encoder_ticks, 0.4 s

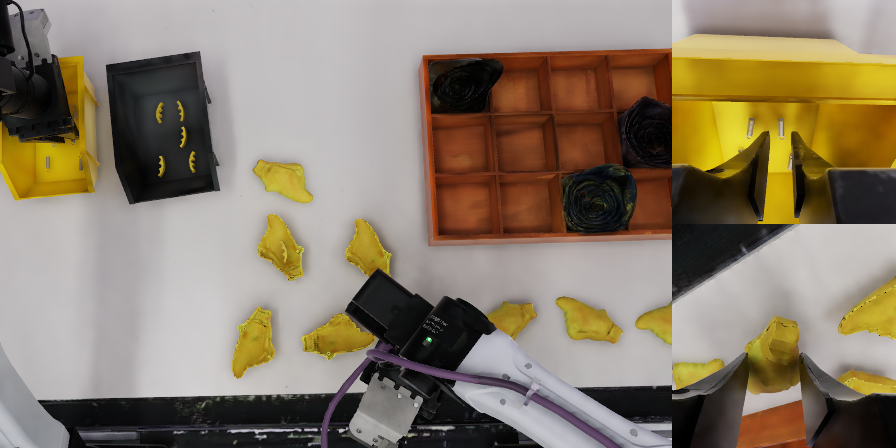R joints 51 90 54 -55 -8 -100, 163 -111 43, -14 7 -99, 48 88 0, 41. L joints 9 128 100 -47 2 -1, 452 368 24, 25 0 -97, 17 -99 4, 17. Camera 155 -8 863, 19 0 -98, 0 -100 0
2625,3075,2658,1419,1951,914,41,2149,3509,3189,1509,2070,2033,17

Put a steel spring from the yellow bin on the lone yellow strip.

2626,3094,2645,1414,1945,902,0,2151,3508,3209,1505,2085,2032,18
